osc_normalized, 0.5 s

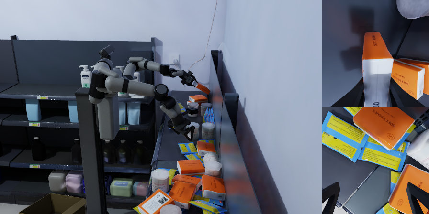R 457 -392 145, 32 27 -91, 65 -76 0, 89. L 517 335 196, 76 23 -60, -58 -17 -80, 29. Camera 473 -1756 788, -9 94 -34, 100 9 0

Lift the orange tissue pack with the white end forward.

[-0.044, -0.435, -0.088, -0.027, 0.028, -0.431, -1.00, 0.003, 0.407, -0.064, 0.040, -0.127, 0.339, 1.00]
